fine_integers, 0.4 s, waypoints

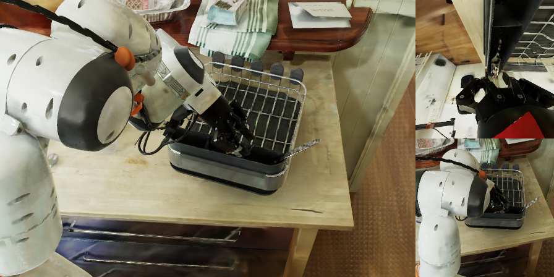R 522 -160 187, 4 -67 -74, 99 10 -3, 47. Camera -130 -340 1050, 57 25 -78, 40 -92 0
52171,-15976,18721,16873,18823,-6864,4660

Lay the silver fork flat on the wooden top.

52567,-16894,17721,16889,18839,-6848,4607
